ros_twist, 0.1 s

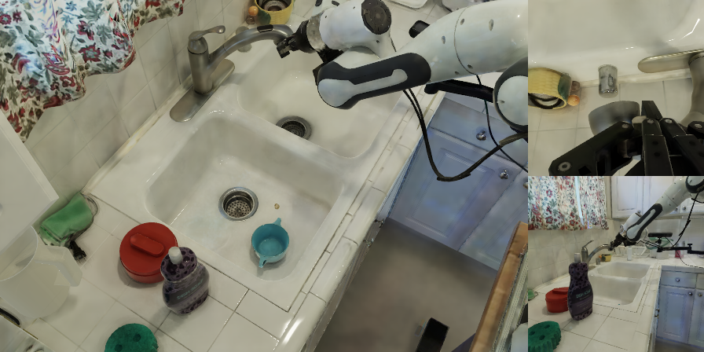R 793 -358 173, 69 -22 -69, 30 95 0, 0. Camera 362 481 1007, 28 -48 -83, -87 -50 0

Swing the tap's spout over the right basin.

twist: {linear: {x: -0.043, y: 0.099, z: -0.001}, angular: {x: 0.04, y: 0.07, z: -0.18}}
gripper: {position: 0.040}
